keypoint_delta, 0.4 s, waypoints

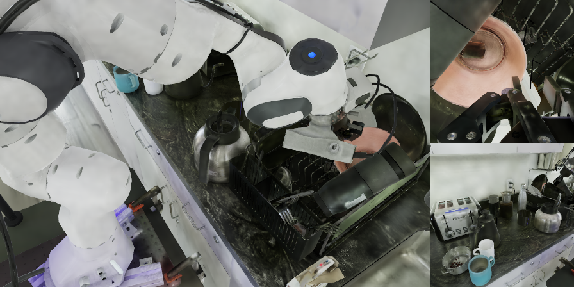R 285 556 574, 41 84 35, -84 19 51, 33. Camera 775, 0 71 70, 100 0 0

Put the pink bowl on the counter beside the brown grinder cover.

R534564530503499496496501501
